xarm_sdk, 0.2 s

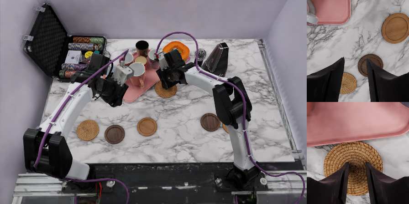R 465 -21 23, 47 36 -80, 60 -80 0, 30. L 306 192 148, 36 -40 -84, -72 -69 3, 40. Camera -165 47 947, 49 -1 -87, -1 -100 0
right.set_servo_cartesian([464.7, -21.0, 23.5, -179.7, -36.7, 37.0])
right.set_gripper_position(301)
left.set_servo_cartesian([305.8, 191.6, 148.3, 178.2, -32.5, -45.2])
left.set_gripper_position(406)

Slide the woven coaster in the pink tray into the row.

right.set_servo_cartesian([438.5, -29.8, 4.1, -179.5, -34.4, 37.3])
right.set_gripper_position(306)
left.set_servo_cartesian([330.7, 173.9, 141.5, 177.0, -38.5, -31.7])
left.set_gripper_position(397)
